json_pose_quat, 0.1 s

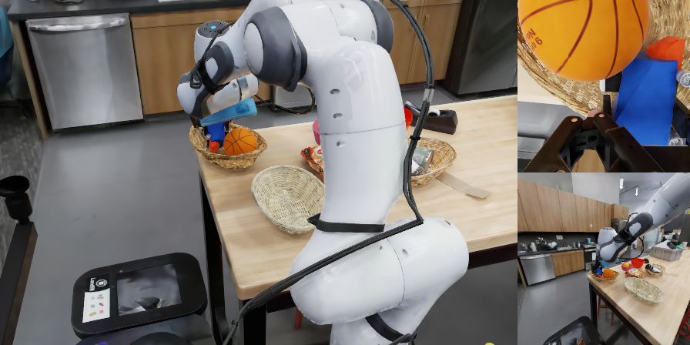R 698 221 72, 38 3 -92, -22 97 -6, 57. Camera -467 204 721, 82 -7 -56, -8 -100 0
{"arm": {"position": [0.698, 0.221, 0.072], "rotation": [0.194, -0.116, 0.974, -0.009], "gripper": 0.057}}

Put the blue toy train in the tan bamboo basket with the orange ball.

{"arm": {"position": [0.686, 0.216, 0.067], "rotation": [0.201, -0.115, 0.973, -0.006], "gripper": 0.017}}
